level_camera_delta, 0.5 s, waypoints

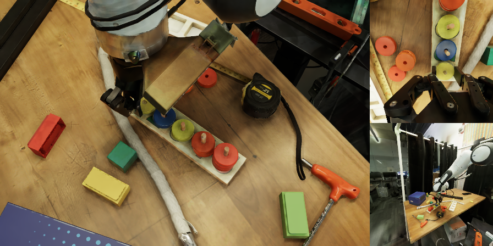R -66 519 304, 0 100 0, -62 0 -79, 35. Camera 546, 0 89 45, 100 0 0

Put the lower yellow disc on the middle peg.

R510457495499500500489
